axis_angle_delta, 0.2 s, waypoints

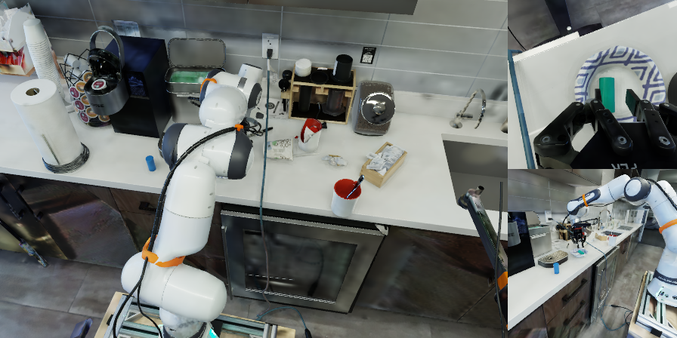R 606 22 70, -41 16 -90, 36 93 0, 40. Camera -344 -265 1112, 65 14 -75, 20 -98 0

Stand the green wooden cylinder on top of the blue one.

position: -0.4 0.0 -1.3; rotation: -0.93 -0.31 0.18 0.3; gripper: 4.0
